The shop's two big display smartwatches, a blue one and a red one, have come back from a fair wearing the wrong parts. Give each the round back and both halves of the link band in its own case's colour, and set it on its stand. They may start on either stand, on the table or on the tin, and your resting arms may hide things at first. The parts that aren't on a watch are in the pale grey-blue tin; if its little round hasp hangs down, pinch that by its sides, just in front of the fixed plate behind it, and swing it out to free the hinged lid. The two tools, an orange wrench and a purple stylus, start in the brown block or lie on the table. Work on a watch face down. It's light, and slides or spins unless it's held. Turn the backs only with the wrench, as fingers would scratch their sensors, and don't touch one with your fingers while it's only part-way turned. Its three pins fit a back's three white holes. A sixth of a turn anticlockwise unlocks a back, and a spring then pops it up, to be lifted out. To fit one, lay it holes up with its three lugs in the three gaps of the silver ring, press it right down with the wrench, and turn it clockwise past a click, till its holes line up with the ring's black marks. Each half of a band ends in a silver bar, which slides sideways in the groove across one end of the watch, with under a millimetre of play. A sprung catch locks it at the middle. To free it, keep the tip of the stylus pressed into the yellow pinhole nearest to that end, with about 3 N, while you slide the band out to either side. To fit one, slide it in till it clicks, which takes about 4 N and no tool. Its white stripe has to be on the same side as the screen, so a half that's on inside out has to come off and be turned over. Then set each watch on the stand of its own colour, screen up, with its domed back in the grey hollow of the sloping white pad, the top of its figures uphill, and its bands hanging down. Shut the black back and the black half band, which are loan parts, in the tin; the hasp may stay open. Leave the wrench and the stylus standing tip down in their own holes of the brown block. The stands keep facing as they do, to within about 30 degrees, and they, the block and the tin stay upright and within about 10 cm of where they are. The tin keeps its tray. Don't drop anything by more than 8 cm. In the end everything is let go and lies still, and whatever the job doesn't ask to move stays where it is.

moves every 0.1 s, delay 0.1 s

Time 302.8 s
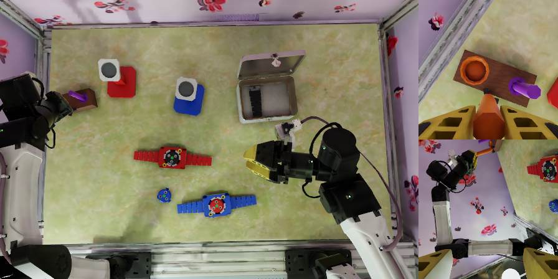C585 R523655250404527510523593471056 L397683287471585544584501554017

R482527500529488493500 L539482489505528502490
R483529500529488493500 L540483488505529501490
R483530500528488493500 L541483487505529501490
R483529500529488493500 L541483486505529501490
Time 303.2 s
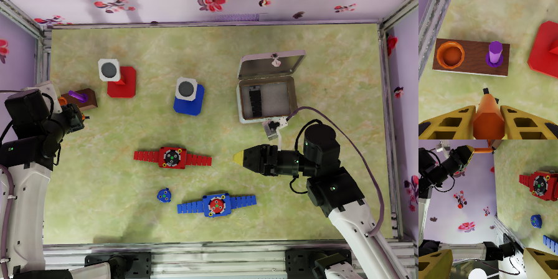C585 R518662250405530506530595498056 L408682281483585549595501530017

R483529500529488493500 L541484486505530501490
R483528500529488493500 L542485485505530501490
R483527501529488493500 L541486485505530500490
R482527501529488493500 L542486484505530500490
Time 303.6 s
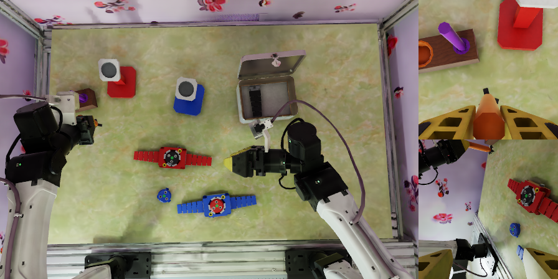C585 R514670250406535502534591524056 L419681276497585553600502503017

R482526502530488493500 L542486484504530500490
R482524503530488493500 L542487482504530500490
R482523504530488494500 L543488480503530499490
R482522505530487494500 L542491476501529499490
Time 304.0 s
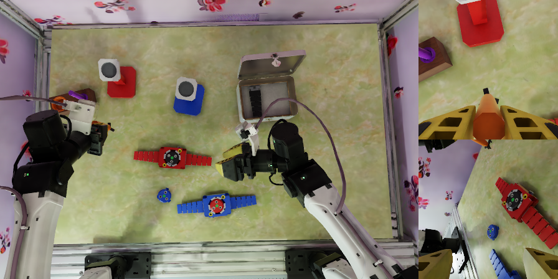C585 R509678249409541500536580549056 L430680273511583554597503476017

R481522505531487494500 L543492474500529499490
R481521505531487494500 L543494471499529499490
R481521505531487494500 L543495469498530499490
R481521506530488494500 L542495468497530499490
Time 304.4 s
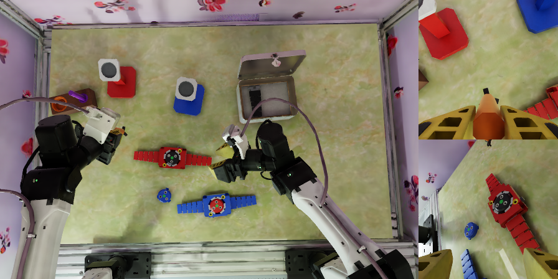C585 R505686249411546500532563571056 L441679269524583551587506451017

R481521506530488494500 L541495467497530499490
R480521505530488494500 L541494467497529499490
R480522506530487494500 L541492467497529498490
R480522506530487494500 L540491468497529498490
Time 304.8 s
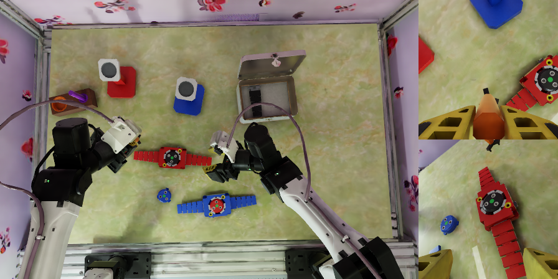C585 R500693249414551501526542587056 L452680263535584541570506429017

R481522507530487494500 L540489469498529498490
R481521506529488494500 L539487470498529498490
R481520505528488494500 L538487473498528498490
R484514505522491496500 L528489478497521498490
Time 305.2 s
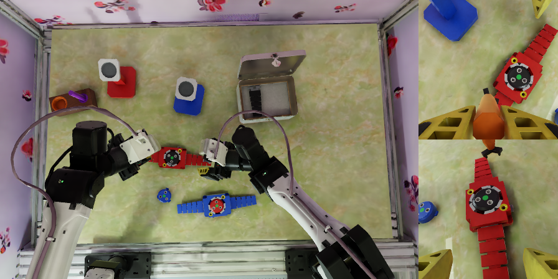C585 R495701250417555504516517597056 L463679257544584531547507412017

R484513504516494497500 L525493480496518498490
R483512504511496499500 L522496480494517498490
R482513503508497499500 L522496481494516498490
R484512501506498500500 L520494482494514498490
